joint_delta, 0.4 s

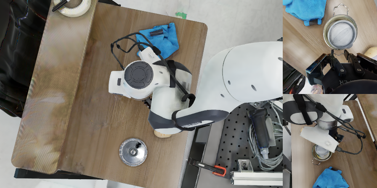R joints -14 43 11 -112 -17 154 -47, 600 -19 57, 0 -1 -100, -85 52 0, 37. Camera 551 118 1175, 4 -12 -99, -95 -30 0

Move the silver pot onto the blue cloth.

R475503488443480560477463
